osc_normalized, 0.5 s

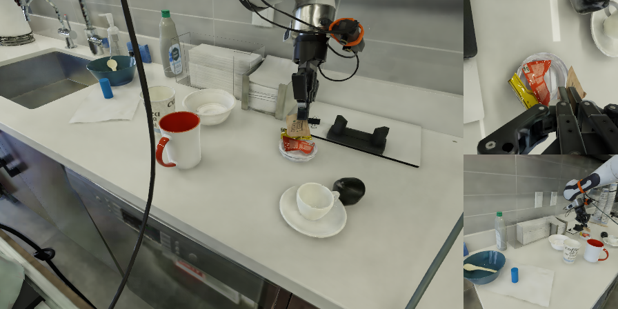R 586 -309 100, -46 -21 -86, -89 8 45, 7. Camera 66 -431 398, 66 40 -63, 51 -86 0

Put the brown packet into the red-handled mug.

[-0.394, 0.457, 0.323, -0.120, -0.325, -0.624, 0.99]
